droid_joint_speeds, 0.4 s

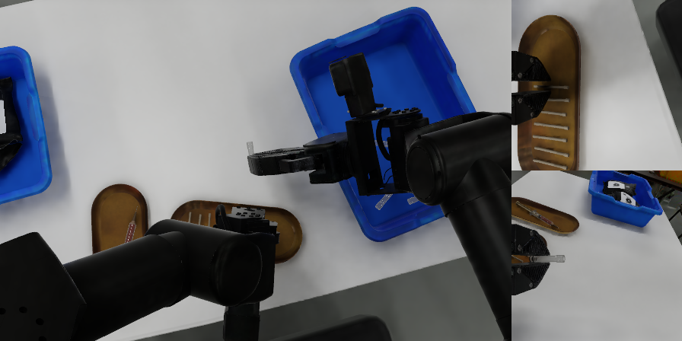R joints -16 -9 9 -74 -26 61 30, 436 -56 107, 26 71 -66, 22 -71 -67, 8. L joints -62 3 -124 -62 -53 -11 -39, 359 -22 18, 23 -8 -97, 33 94 0, 12. Camera 255 -4 1021, 18 -5 -98, -25 -97 0

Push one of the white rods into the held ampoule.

[0.00, 0.00, 0.00, 0.00, 0.00, 0.00, 0.00, 1.00, 0.08, 0.04, 0.19, 0.03, -0.21, -0.12, -0.05, 0.89]
